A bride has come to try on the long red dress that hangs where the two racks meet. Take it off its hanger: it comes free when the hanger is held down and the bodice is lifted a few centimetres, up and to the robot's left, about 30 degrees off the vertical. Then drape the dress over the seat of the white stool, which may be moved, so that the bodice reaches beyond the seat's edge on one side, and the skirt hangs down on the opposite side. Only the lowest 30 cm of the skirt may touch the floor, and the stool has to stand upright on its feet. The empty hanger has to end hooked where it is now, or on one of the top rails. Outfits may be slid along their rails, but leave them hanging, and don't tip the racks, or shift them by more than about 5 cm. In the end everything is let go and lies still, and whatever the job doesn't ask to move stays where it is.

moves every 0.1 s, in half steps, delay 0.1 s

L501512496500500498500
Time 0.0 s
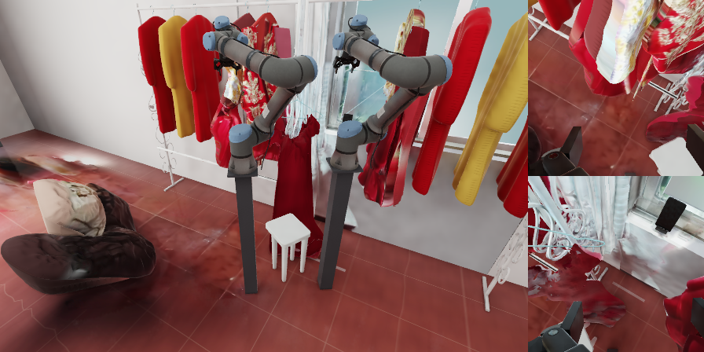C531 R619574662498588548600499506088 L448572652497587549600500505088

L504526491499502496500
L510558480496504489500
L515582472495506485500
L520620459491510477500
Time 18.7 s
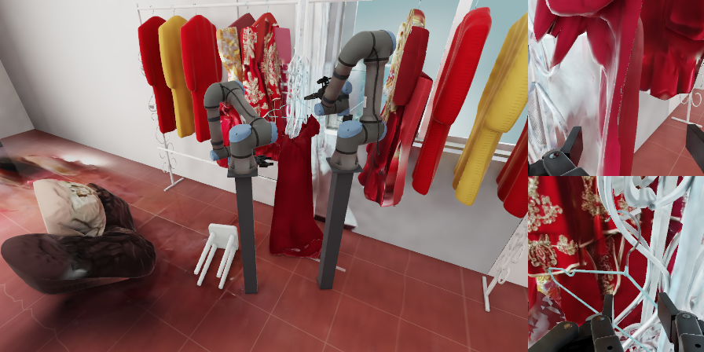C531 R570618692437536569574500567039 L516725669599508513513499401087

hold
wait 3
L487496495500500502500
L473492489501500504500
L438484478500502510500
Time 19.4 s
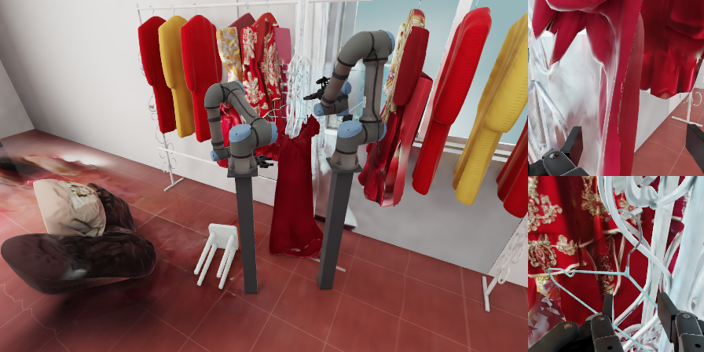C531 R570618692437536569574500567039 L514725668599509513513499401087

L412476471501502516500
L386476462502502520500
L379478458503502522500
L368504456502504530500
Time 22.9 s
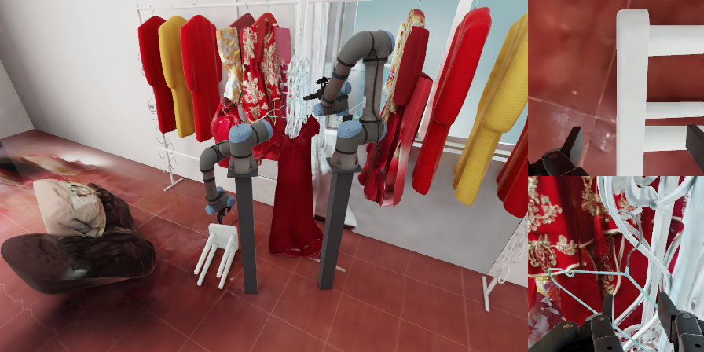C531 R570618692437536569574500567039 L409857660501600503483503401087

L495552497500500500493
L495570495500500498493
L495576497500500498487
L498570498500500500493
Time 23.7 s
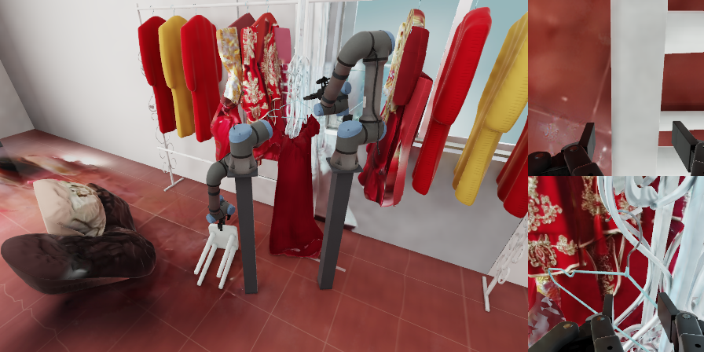C531 R570618692437536569574500567039 L408879660501600503483504401067

L504522499500500500460
L502510500500500500460
L504502499500500500460
L502500500500500500460
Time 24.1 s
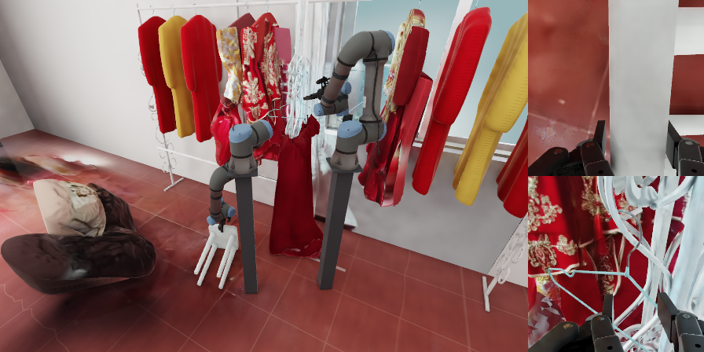C531 R570618692437536569574500567039 L408882661501600504483504402036

L502502498500500500464
L502502498500500498464
L502500500500500500464
hold
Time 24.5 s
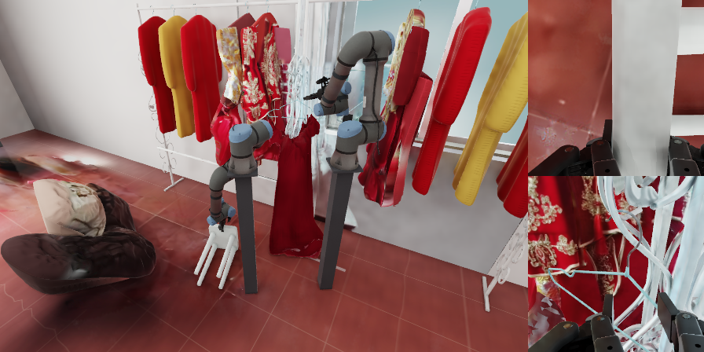C531 R570618692437536569574500567039 L409882660501600503483503401037

L500500500
L505498497
L495498505
hold
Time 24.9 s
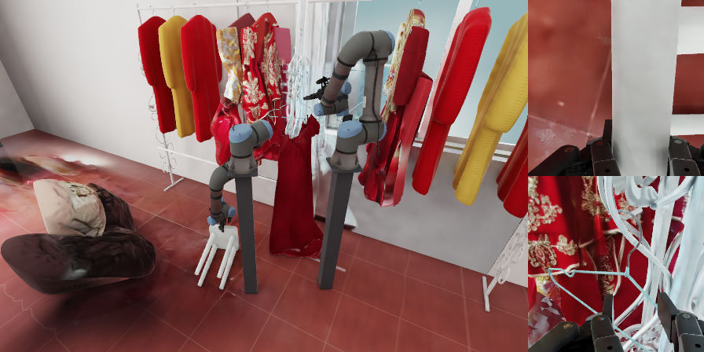C531 R570618692437536569574500567039 L409882659501600503483503401037

L496498503
L496498503
L498488502
L498478502
L496460503
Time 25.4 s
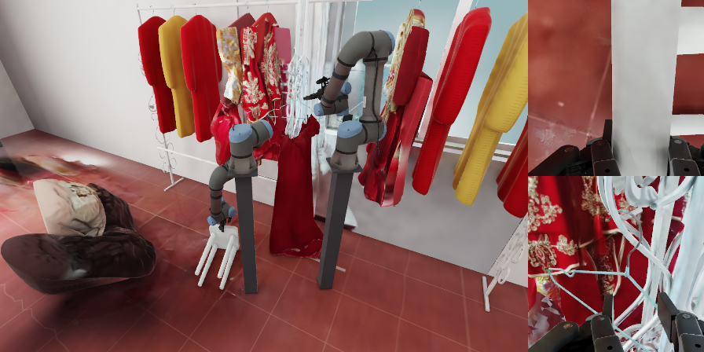C531 R570618692437536569574500567039 L409880659501600503483503401037

L495450505
L496454503
L496464503
L498482502
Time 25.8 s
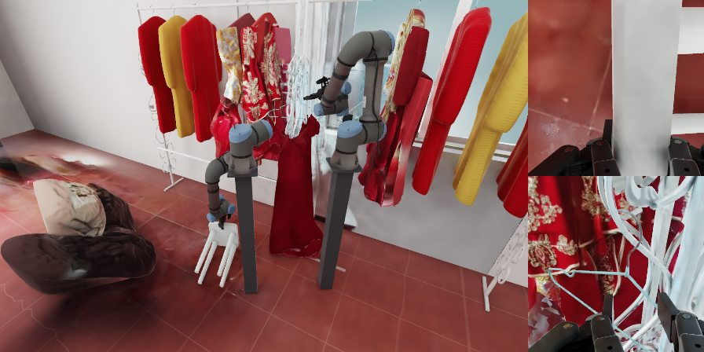C531 R570618692437536569574500567039 L409873659501600503483503401037

L496490503
L496498503
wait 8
L495486497504500499490
L493474493508498498490
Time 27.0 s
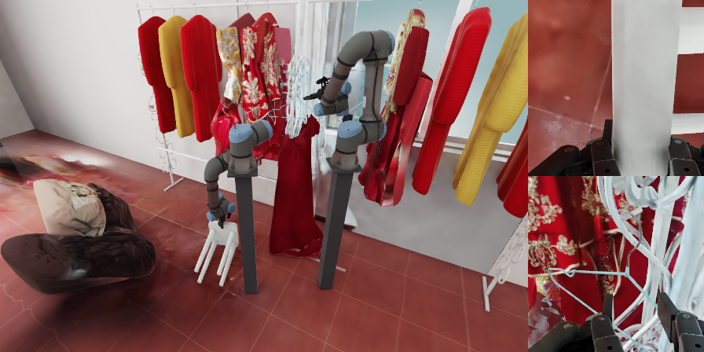C531 R570618692437536569574500567039 L409871660501600504483504402037

L482440481520498498490
L476418474528496498490
L470398463536496499490
L470394463536494499490
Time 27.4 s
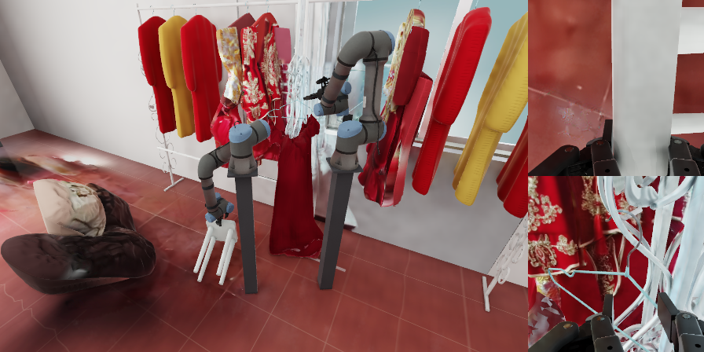C531 R570618692437536569574500567039 L405858656501598520485520403037

L471392457538496498490
L472392455536496499490
L475398448538496498490
L476402444538494498490
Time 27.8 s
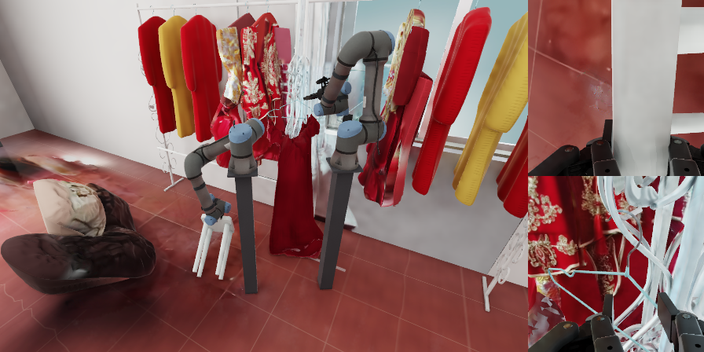C531 R570618692437536569574500567039 L399838647501590543488543410037

L478412441540494498490
L480418441540494498490
L487430437540496498490
L491436437540496498490
